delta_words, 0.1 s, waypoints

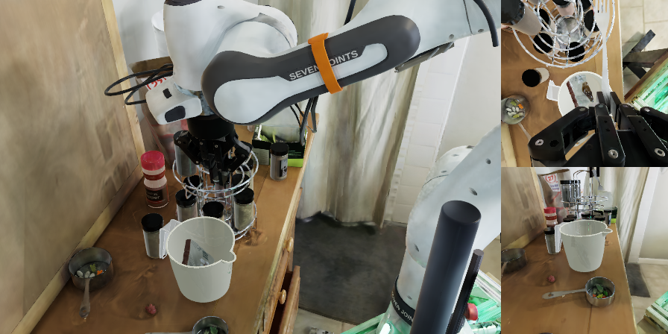R -57 548 729, 6 99 13, 94 -1 -35, 11. Camera 797, 0 59 81, 100 0 0

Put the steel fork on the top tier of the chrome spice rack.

R left 5 down 11 away 5 tipaway 0 close 10
